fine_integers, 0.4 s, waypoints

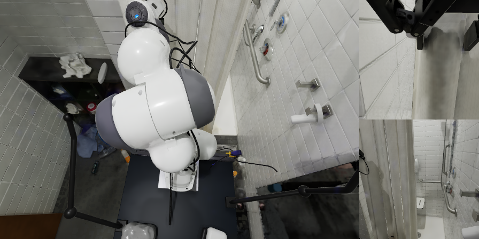R 554 184 882, 80 8 -60, 8 -100 -3, 57. Camera -223 -5 1390, 46 3 -89, 6 -100 0
55356,18386,88197,-27512,-945,-13787,5703

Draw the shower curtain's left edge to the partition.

55787,19131,88347,-27841,-1271,-13593,8153
